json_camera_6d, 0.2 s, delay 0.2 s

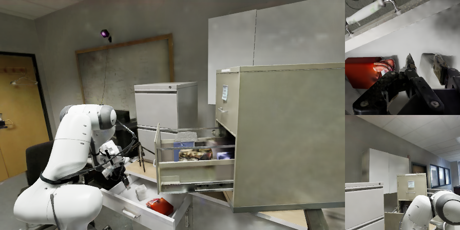R -308 492 1153, 36 91 18, -53 4 85, 36. Camera 739, -4 -97 -22
{"arm": {"position": [-0.308, 0.492, 1.153], "rotation": [-0.768, 0.404, -0.497, -0.528, 0.041, 0.848], "gripper": 0.036}}

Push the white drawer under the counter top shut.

{"arm": {"position": [-0.318, 0.506, 1.089], "rotation": [-0.807, 0.314, -0.500, -0.543, -0.059, 0.838], "gripper": 0.022}}
